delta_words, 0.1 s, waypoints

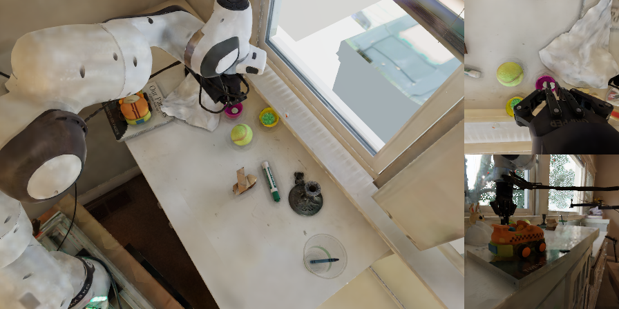R -2 756 569, -2 100 2, -58 -3 81, 17. Camera 811, 1 89 46, 100 -1 0

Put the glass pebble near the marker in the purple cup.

R right 3 down 1 near 3 tipnear 1 cw 2 tipright 1 close 17
